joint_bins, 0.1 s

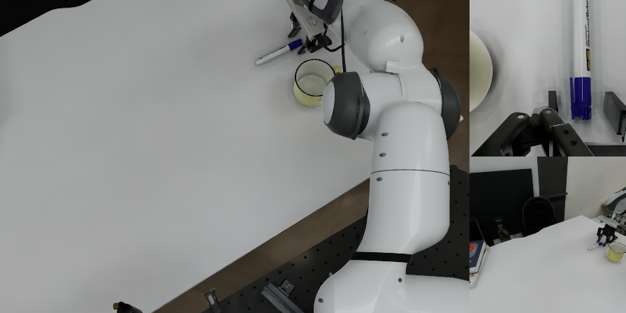R joints -34 85 7 -53 16 124 50, 624 -274 14, 2 40 -92, 100 -6 0, 48. Camera 107 215 1453, 23 -13 -96, -51 -86 0

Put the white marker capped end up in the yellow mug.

128 128 128 127 128 128 128 128
